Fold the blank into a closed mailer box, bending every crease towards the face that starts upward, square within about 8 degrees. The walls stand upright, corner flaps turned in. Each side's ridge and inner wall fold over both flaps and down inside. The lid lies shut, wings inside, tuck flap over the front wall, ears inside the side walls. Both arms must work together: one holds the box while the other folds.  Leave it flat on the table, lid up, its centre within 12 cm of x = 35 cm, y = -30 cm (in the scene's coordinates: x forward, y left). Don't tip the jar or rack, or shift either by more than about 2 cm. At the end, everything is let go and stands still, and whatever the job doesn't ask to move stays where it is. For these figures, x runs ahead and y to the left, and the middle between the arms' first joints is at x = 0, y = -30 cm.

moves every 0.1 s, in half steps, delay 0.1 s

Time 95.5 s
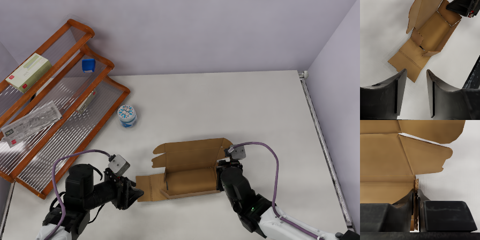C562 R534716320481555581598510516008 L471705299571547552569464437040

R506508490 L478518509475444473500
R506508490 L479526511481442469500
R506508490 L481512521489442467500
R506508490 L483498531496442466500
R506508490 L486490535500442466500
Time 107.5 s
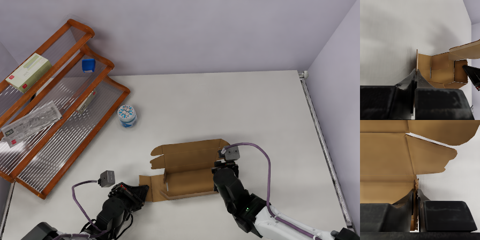C562 R534716319486556582599500516008 L474724305528541587569428512001

R504506496 L506474500495498528500
R504506496 L506470500495498530500
R504506496 L500480500492498534500
R504506496 L498488500492496536500
R504506496 L498492500492496538500
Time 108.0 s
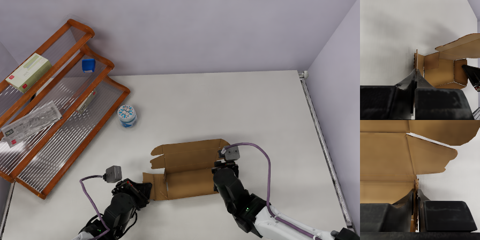C562 R534716319487556582599500516008 L477718306523545586577437512001

R504506496 L498490498492496536500
R504506496 L500486498492496534500
R504506496 L502482500493496532500
R504506496 L506482500493496532500
R504506496 L506484500492496536500
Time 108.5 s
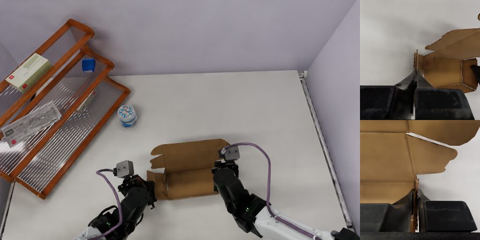C562 R534716319487556582599500516008 L480715307514552584587453514001

R504506496 L502490498492496540500
R504506496 L500496498492494544500
R504506496 L490504498492494536500
R504506496 L482508495495494526500
R504506496 L474510495497494518500
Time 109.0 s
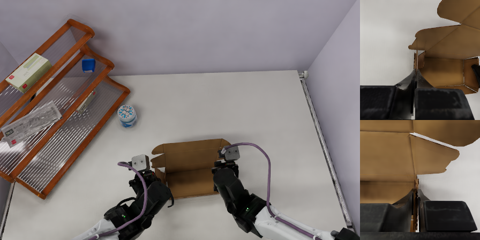C562 R534716319487556582599500516008 L485711308506556583594468515001

R504506496 L478510495497496514500
R504506496 L482508497498496510500
R504506496 L484506497498496510500
R504506496 L488504497500498508500
R504506496 L492502500
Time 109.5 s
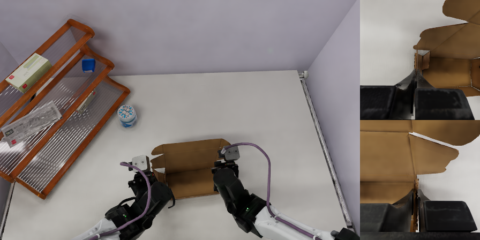C562 R534716319486556582599500516008 L483712307502557582595474516001

R504506496 L496498502
R504506496
R504506496 L500498502
R504506496 L502496504
R504506496 L502496504
R504506496 L502496504
R504506496 L502496504
R504506496 L502496502
R504506496 L502496502
R504506496 L502496502
R504506496 L502496504
R504506496 L502496504
R504506496 L502496504
R504506496 L502496502
R504506496 L502496502
R504506496 L502496502
R504506496 L502496502
R504506496 L510494502500498504500
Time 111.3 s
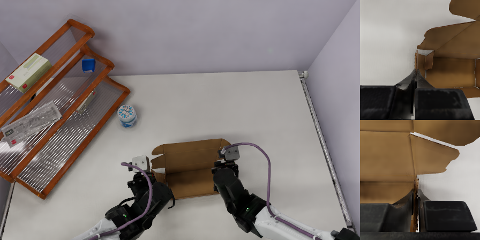C562 R534716319486556582599500516008 L482713307500557582596476517001

R504506496 L518492503499498512500
R504506496 L522490505497498518500
R504506496 L518492503495498522500
R504506496 L508496498493496526500
R504506496 L504500496493496528500
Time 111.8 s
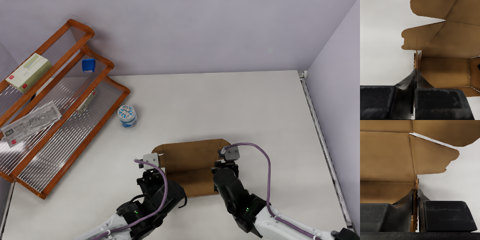C562 R534716319486556582599500516008 L488710308498557582597482515001

R504506496 L494504494493496524500
R504506496 L492508494493496522500
R504504496 L490508494493496520500
R504504496 L494508494493496520500
R504506496 L496508494493496520500
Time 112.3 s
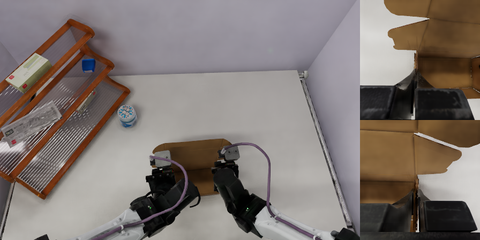C562 R534716319486556582599500516008 L491709309493558581599492515001

R504506496 L498508494493496520500
R504506496 L496506494495494518500
R504506496 L490508494495494514500
R504506496 L486508493496494510500
R504506496 L484508493496494506500
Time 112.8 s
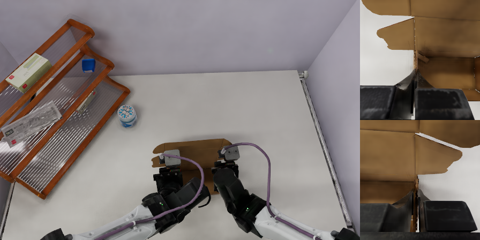C562 R534716319486556582599500516008 L494709309488558581599501514001

R504506496 L486506493496496506500
R504506496 L486508491496496504500
R504506496 L486508491496496504500
R502506496 L490508494
R504504496 L494506496
